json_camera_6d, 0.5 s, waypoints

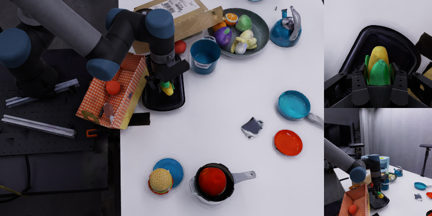R 10 -82 998, 5 51 86, -84 49 -24, 43. Camera 926, -1 -45 -89
{"arm": {"position": [0.010, -0.082, 0.998], "rotation": [0.544, 0.704, -0.456, -0.837, 0.491, -0.241], "gripper": 0.043}}

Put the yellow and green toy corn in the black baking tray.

{"arm": {"position": [0.012, -0.067, 1.024], "rotation": [0.546, 0.705, -0.453, -0.836, 0.491, -0.244], "gripper": 0.003}}
